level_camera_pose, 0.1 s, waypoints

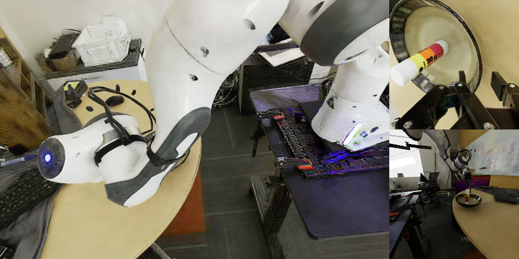R -236 552 411, 12 84 53, -56 50 -66, 40. Camera 634, -8 70 71, 99 11 0
R441638353512584553444550434040

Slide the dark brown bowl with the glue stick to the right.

R440646356512584553444550434032
